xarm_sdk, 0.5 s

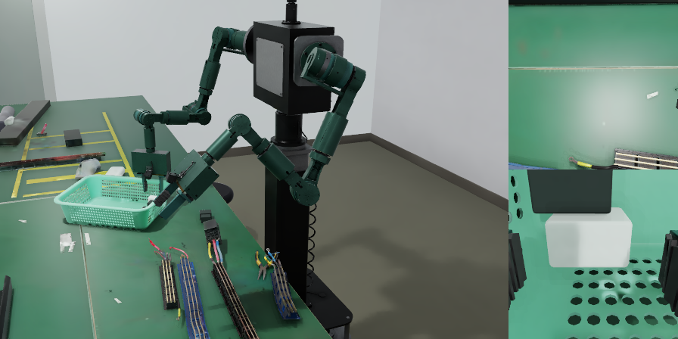R 445 -309 84, 0 0 -100, 83 -56 0, 62. L 557 461 343, 74 0 -67, -2 -100 -2, 80. Base. Camera 795 1722 907, -34 -87 -34, -93 37 0
right.set_servo_cartesian([445.2, -308.7, 84.3, 179.9, 0.2, 55.8])
right.set_gripper_position(654)
left.set_servo_cartesian([557.1, 461.4, 343.1, -178.1, -47.9, -2.8])
left.set_gripper_position(850)
base.move(0.0, 0.0, 0.0)

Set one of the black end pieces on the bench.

right.set_servo_cartesian([445.6, -312.1, 56.0, 179.6, -0.3, 55.8])
right.set_gripper_position(662)
left.set_servo_cartesian([557.4, 461.2, 343.0, -178.2, -47.9, -2.8])
